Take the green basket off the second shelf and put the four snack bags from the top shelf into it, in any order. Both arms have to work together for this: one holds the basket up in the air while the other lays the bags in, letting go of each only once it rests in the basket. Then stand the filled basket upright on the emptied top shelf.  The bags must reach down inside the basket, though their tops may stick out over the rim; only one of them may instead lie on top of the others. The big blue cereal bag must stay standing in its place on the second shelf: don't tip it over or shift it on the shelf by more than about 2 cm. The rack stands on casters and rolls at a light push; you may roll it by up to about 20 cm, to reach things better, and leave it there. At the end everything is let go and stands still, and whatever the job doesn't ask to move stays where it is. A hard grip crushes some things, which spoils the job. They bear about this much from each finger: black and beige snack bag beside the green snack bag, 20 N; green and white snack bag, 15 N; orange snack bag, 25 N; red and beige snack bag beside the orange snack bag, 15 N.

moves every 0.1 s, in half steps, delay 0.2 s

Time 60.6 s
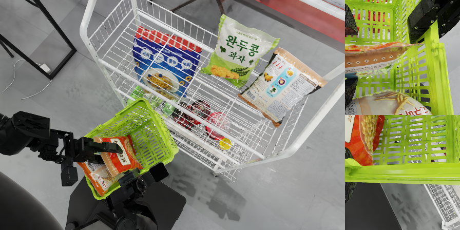C573 R468723255501597524553520417007e501621169 L446722272568574495431561461060e350605297

R504500498 L470458495
R504500498500498500495 L463444495
L473458496
R504500498500494500495 L475456500500502500495
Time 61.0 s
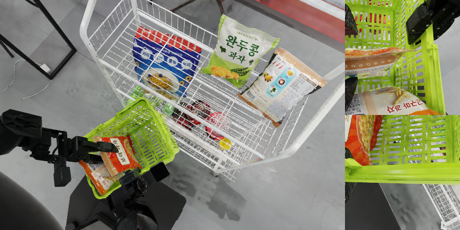C573 R469723256501597524552520417007e502621169 L441714271567574495431560461060e345600298

R505502497500490500495 L473442501503504501495
R506502495500490500495 L474446502503504501493
R511502494500488500495 L483454507506510503495
R514502497500482500495 L486456512508518507500
